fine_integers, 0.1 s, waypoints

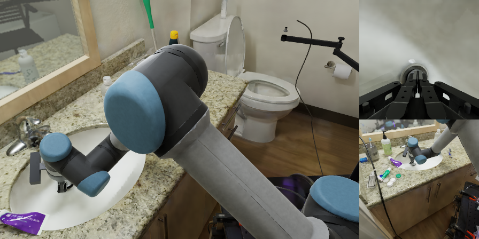R 323 701 -124, 37 26 -89, 89 16 42, 1. Camera -321 338 631, 78 -4 -62, -5 -100 0
32296,70113,-12438,18339,22915,6669,125

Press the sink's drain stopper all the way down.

31013,68102,-8395,18328,22944,6766,0
